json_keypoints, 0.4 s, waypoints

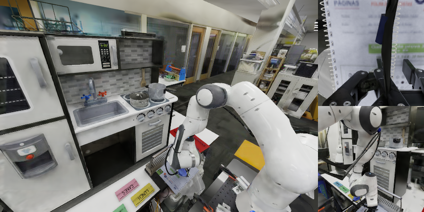R 419 -5 38, 7 0 -100, 100 3 7, 36. Camera 79 524 907, 66 -58 -48, -63 -77 6
{"arm": {"points": [409.9, -5.1, 157.7, 390.7, -5.6, 35.9, 446.7, -3.8, 40.0]}}

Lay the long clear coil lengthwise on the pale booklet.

{"arm": {"points": [393.1, -33.0, 230.1, 348.0, -34.9, 106.5, 455.2, -30.7, 114.2]}}
